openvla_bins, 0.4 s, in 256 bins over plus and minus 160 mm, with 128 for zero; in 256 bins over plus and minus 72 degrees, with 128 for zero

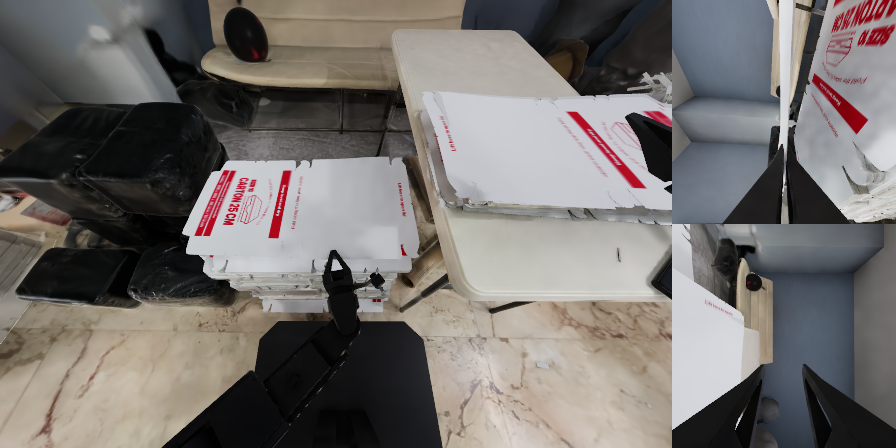R 364 -136 236, -42 -80 43, 1 -48 -88, 43. L -5 79 552, -18 -83 52, 10 52 85, 2. Base. Camera 408, 1 -50 -87

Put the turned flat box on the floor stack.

129 132 129 127 129 129 111 157 155 176 128 127 128 0 128 128 128
